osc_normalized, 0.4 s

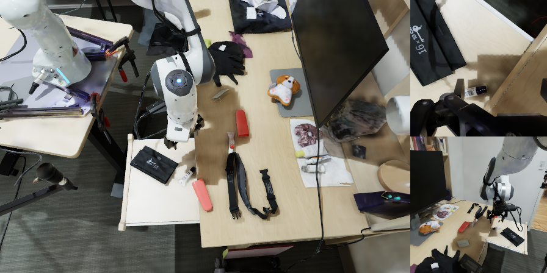R 498 -216 62, -3 2 -100, 69 73 -1, 88. Camera 638 -613 919, -8 44 -89, 98 18 0

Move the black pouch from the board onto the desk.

[-0.469, -0.337, -0.282, 0.004, -0.011, 0.406, -1.00]
